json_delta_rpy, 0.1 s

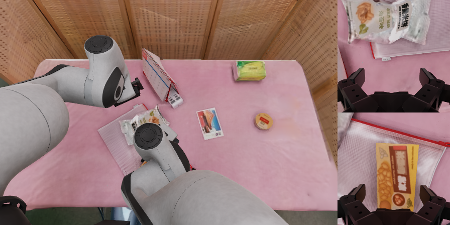R 355 32 67, 0 1 -100, -62 -78 -1, 85. L 574 159 138, 3 0 -100, -49 87 -1, 85. Camera 242 -29 835, 37 2 -93, 4 -100 -1

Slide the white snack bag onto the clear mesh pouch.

{"right": {"position": {"x": 0.0, "y": -0.2, "z": 18.4}}, "left": {"position": {"x": 0.1, "y": -0.1, "z": 8.7}}}
